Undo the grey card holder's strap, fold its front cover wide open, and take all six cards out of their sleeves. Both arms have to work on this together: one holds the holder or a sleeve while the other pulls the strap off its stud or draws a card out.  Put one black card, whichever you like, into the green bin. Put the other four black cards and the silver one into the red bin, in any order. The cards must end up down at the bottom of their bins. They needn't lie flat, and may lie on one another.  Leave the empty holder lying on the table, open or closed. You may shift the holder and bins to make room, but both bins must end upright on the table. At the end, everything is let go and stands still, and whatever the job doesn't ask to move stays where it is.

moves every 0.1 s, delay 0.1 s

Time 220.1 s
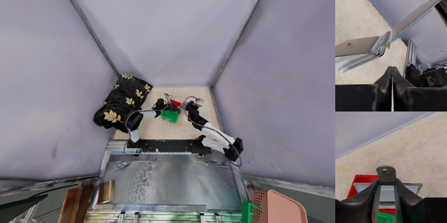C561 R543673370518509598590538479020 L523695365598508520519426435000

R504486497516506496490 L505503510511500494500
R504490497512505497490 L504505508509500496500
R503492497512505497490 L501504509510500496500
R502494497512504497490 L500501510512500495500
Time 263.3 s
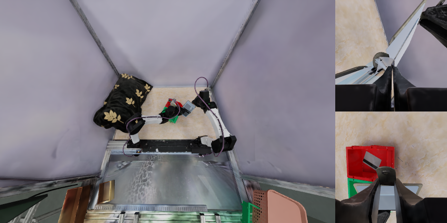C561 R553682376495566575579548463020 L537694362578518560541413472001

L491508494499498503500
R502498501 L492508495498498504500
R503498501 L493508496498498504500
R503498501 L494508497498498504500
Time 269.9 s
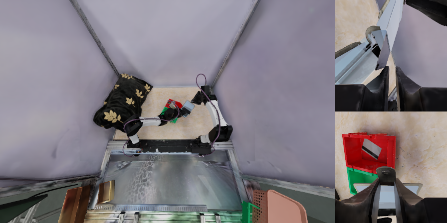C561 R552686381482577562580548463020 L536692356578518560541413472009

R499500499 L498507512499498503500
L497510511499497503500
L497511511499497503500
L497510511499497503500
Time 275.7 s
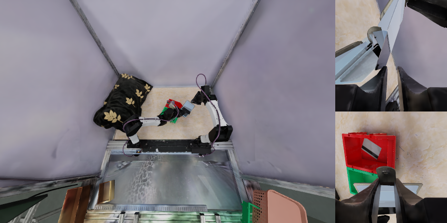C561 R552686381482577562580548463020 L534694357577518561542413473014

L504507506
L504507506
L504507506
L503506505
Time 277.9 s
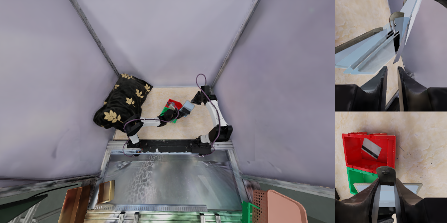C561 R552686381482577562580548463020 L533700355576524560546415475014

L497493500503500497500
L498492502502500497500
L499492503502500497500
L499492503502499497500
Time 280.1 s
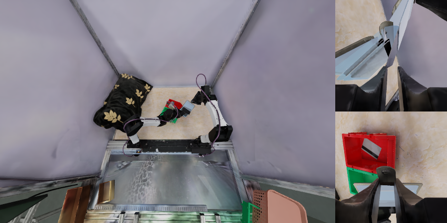C561 R552686381482577562580548463020 L533696357577519561543414472014

L505499504507505497500
L506500503509506496500
L506501501510507496500
L505502499510508496500
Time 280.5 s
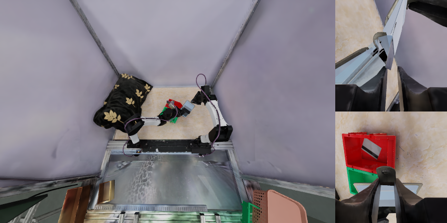C561 R552686381482577562580548463020 L534695359579512560539415464014

L503503497507507497500
L502504497504505498500
L502504496502504499500
L501505497
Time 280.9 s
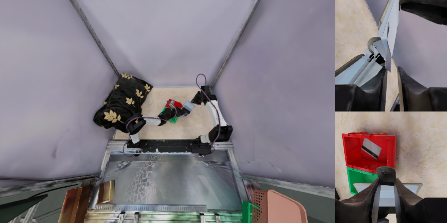C561 R552686381482577562580548463020 L535694359582506557536417458014

L501506497
L501507498
L501508498
L500507498
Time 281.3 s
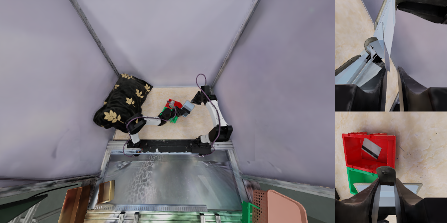C561 R552686381482577562580548463020 L535694359583505555534417456014

L499506499
L499505500
L499503501
L499503501
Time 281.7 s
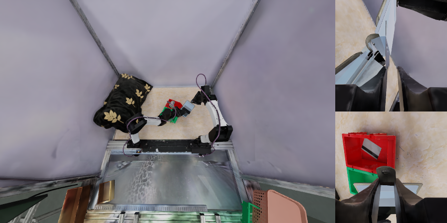C561 R552686381482577562580548463020 L535695358584505555534417456014

L500503501
L499503501
L499503501
L500502500
L500502500
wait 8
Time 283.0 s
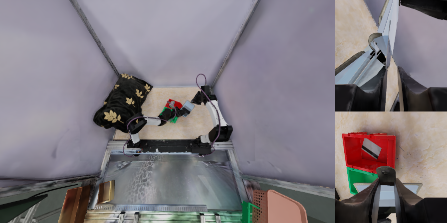C561 R552686381482577562580548463020 L535696358584506555534417457014

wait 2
L501499501
L501499502
L502498504
L503497504
L503496504
L503494504
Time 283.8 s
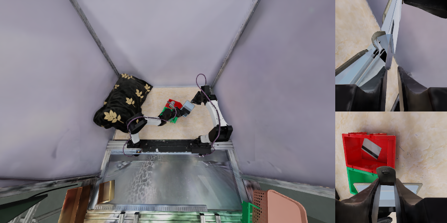C561 R552686381482577562580548463020 L535697358583508555536417457014

L503492504
L503491504
L503491504
L502491504
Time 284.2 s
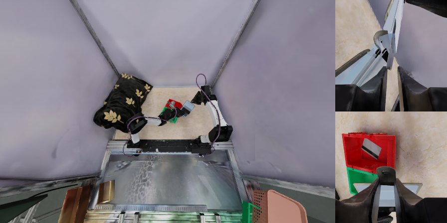C561 R552686381482577562580548463020 L535697359583507555535417457014

L501494503
L500497502
L500498501
hold
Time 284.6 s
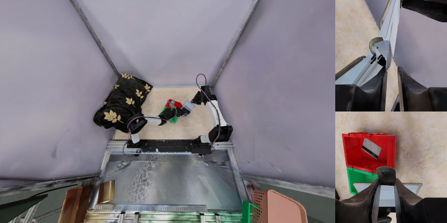C561 R552686381482577562580548463020 L535696359583506555535417457014

hold
R500500500500500500506 L500500500500500500495
L499500500500500500495
L499501500500500500494
L499501499500500500495
L499501499500500500495
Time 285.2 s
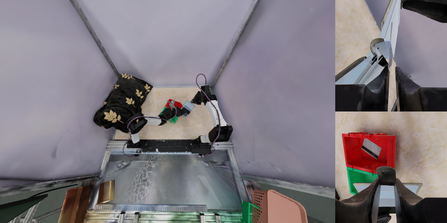C561 R552686381482577562580548463020 L535696360583507555535417457004

L499501499
R500501501499499500500
R499503502497498501500
R498504503495497502500 L498501497
R498506504494496502500 L497501495
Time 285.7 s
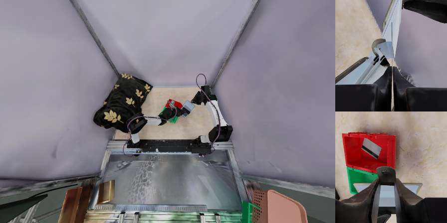C561 R552686381481577561579548463020 L535696360583507555535417457001

R498506506494495502500 L497501493
R497506506494495502500 L496502492
R497505506494494503500 L494501490
R498504506494494503500 L493500490
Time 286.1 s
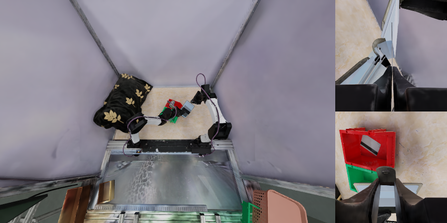C561 R552688382478580555579548462020 L535697360583508555536417458001

R498502504496495502500 L491500485
R498500502498496501500 L490499482
R497499500499497501500 L490497480
R498497501 L491495482
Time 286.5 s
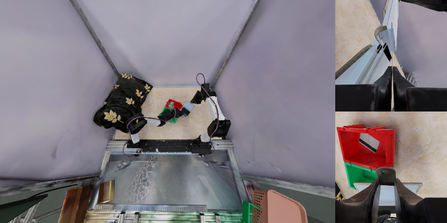C561 R552690382476582552580547462020 L533699357583508555536417458001

R498497502 L492494484
R498497502 L493494484
R499498502 L493493485
L492493486
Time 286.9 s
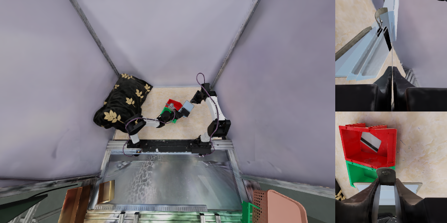C561 R551688383474581553579549464020 L531700353583509555536417458001

R500503500 L493493488502499498500
R500502500 L494491491502499497500
R500501500 L496489493502499497500
L496489494502499497500
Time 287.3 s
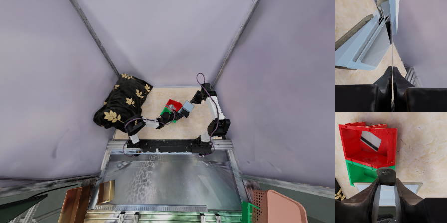C561 R551689383474582551580548464020 L530701352583509555537417458001

L496489494502500497500
L497489494502500497500
L498490495502500497500
L499492497
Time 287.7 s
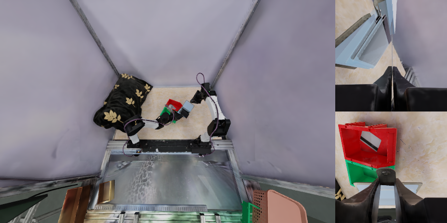C561 R551689383474582551580548464020 L530698351583507555535417457001

L499498499
L499502500
L500503500
L500502501
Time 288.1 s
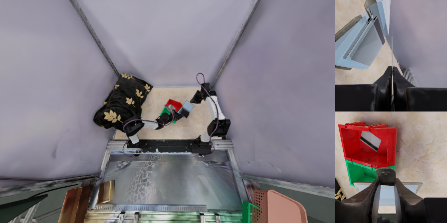C561 R551689383474582551580548464020 L530697350583505556534417457001

L500502500
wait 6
L486498500502504506500
L471495499504507512500
L468494499504508513500
L462492499505510515500
L462500496505512519500
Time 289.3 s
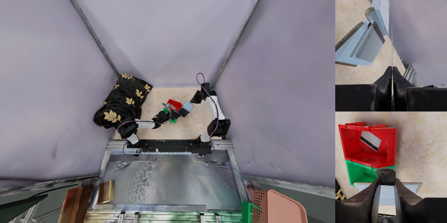C561 R551689383474582551580548464020 L521690351585506553537421451001

L467514493502512521500
L464516494502514523500
L462516493503515525500
L463517498504517527500
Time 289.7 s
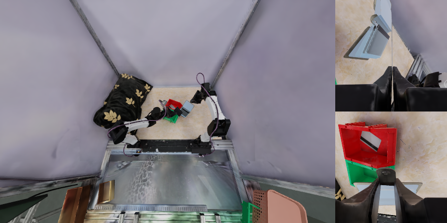C561 R551689383474582551580548464020 L510690351587519546545431444001

L466510501505518526500
L476511505506519526500
L481518506505520527500
L484524507504520527500
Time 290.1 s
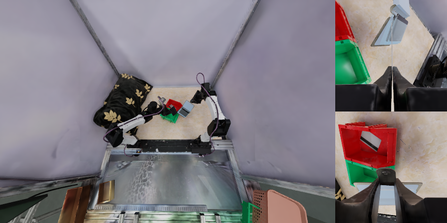C561 R551689383474582551580548464020 L501689355586534539551447432001

L485530510503519528500
L484531511503518527500
L483528511503518527500
L483525512504518526500
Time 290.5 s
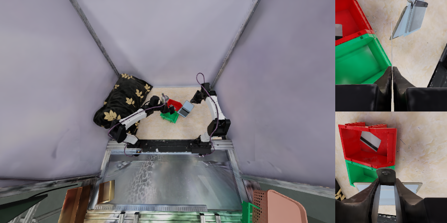C561 R551689383474582551580548464020 L498695361580552529552465422001

L482523512504518526500
L481526511503517525500
L480529511503516524500
L481537509501512521500
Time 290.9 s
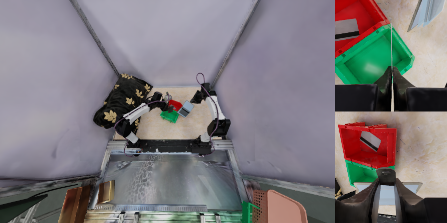C561 R551689383474582551580548464020 L496699366572566522544482412001

L483542506500510517500
L486547503499506512500
L490546502499504508500
L491545500498502505500
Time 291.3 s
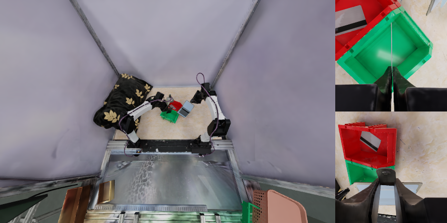C561 R551689383474582551580548464020 L492710367564575518539489409001

L495539503498501503500
L498531505
L499525506
L498523504
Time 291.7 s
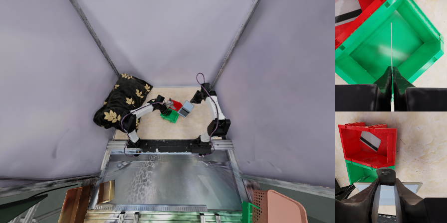C561 R551689383474582551580548464020 L492719367563576517538489408001

L497520503
L497519502
L497518503
L497519502
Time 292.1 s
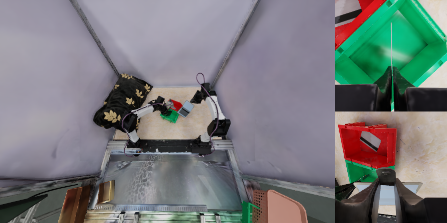C561 R551689383474582551580548464020 L492722367563575518538490408001

L496521501497499501500
L495519501497499501500
L495516500497499501500
L496512501497499501500
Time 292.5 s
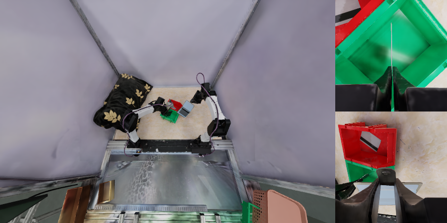C561 R551689383474582551580548464020 L492724367563575518538490408001

L496511501497499501500
L496511500496499502500
L496511500496499502500
L496510499496499502500
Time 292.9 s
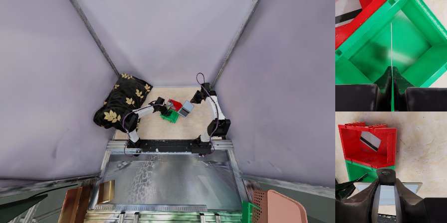C561 R551689383474582551580548464020 L492726368563576518538490408001

L497505499
L499501498
L500499498
L500499498
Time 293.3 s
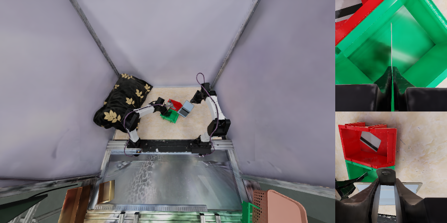C561 R551689383474582552580548464020 L491727368562576518539489409001

L500499498
L500499498
L501498499
L501498500
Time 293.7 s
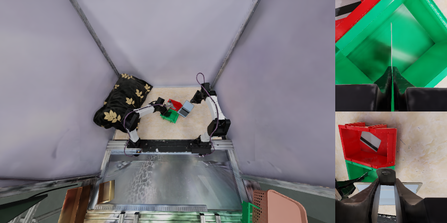C561 R551689383474582552580548464020 L491727368562577517539489409001

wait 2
L501498500
L501498500
L502498500
L502498501
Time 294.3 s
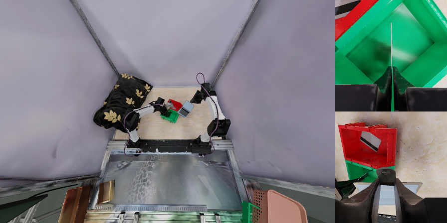C561 R551689383474582552580548464020 L491727367561577516539488409001

L501498501501501499516
L501498501501501499516
L501499500500501499513
hold
hold
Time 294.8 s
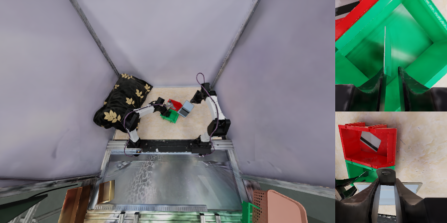C561 R551689383474582552580548464020 L491727367562577516538488409016

hold
hold
hold
L500477501
L500453500
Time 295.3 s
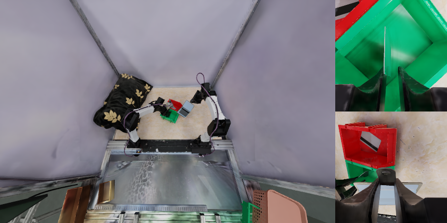C561 R551689383474582552580548464020 L491727367562577516538487409016

L500436490
L498428476
L497439462498499499500
L499452457494497498500
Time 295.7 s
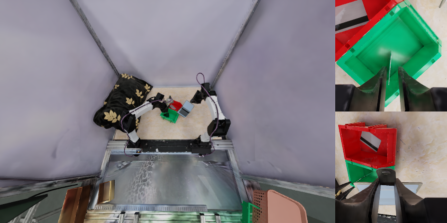C561 R551689383474582552580548464020 L492706367565574518538490408016

L506476462489494493500
L511493472485492489500
L516503480482490484500
L521507483481490481500
